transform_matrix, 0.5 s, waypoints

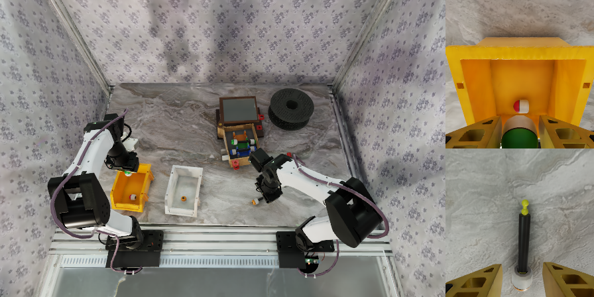R 168 -173 47, -1 2 -100, -87 -49 0, 29. L 235 343 117, -6 2 -100, -9 -100 -1, 25. Camera -138 -15 952, 49 1 -87, 1 -100 0
right matrix: 0.488 -0.873 -0.012 0.168 -0.873 -0.488 0.018 -0.173 -0.022 0.002 -1.000 0.047; gripper: 0.029
left matrix: 0.994 -0.090 -0.064 0.235 -0.089 -0.996 0.020 0.343 -0.066 -0.014 -0.998 0.117; gripper: 0.025

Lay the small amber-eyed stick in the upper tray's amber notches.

right matrix: 0.468 -0.883 -0.002 0.167 -0.883 -0.468 0.002 -0.175 -0.002 0.001 -1.000 0.044; gripper: 0.030
left gripper: 0.015
